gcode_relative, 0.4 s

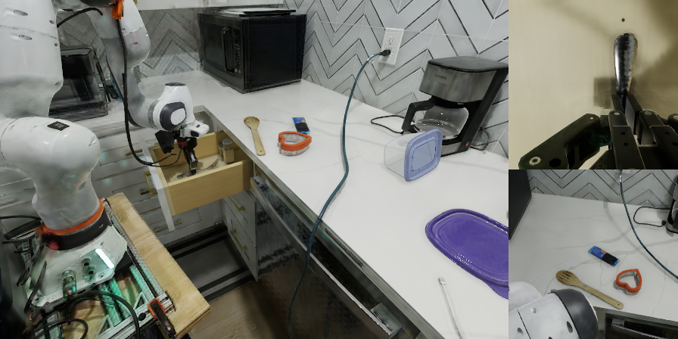R 404 205 -172, 0 0 -100, 25 97 0, 10. Camera 29 -605 418, 54 62 -57, 74 -67 -2

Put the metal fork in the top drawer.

G91 G1 X0.3 Y0.1 Z-1.2 A0.0 B0.0 C0.0 S26.5
